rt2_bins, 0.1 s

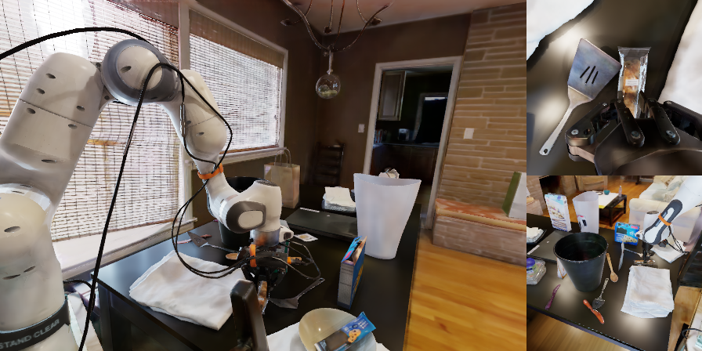R 508 -124 25, 0 0 -100, -59 81 0, 30. Camera 6 -610 534, 69 69 -20, 71 -70 3

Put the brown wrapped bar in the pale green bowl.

0 127 128 131 128 128 128 195
